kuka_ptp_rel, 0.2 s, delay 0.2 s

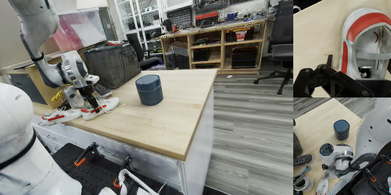R joints 12 22 20 -136 -19 155 72, 414 281 31, -1 -1 -100, 42 91 -1, 87. Camera -21 -418 431, 72 52 -47, 48 -85 -21

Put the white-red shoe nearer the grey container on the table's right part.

PTP_REL {A1 0.07, A2 0.01, A3 -0.06, A4 -0.03, A5 -0.03, A6 0.08, A7 0.06}
